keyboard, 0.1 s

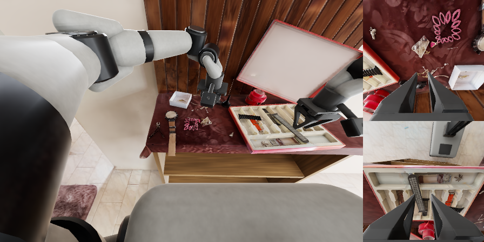R 404 302 275, 1 100 0, -100 1 -7, 34. L 117 315 404, 3 100 4, -94 1 33, 25. Base. Camera 374, 0 72 70, 100 -1 0

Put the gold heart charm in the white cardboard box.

L> a18 r1 w14 i1 q5 x3
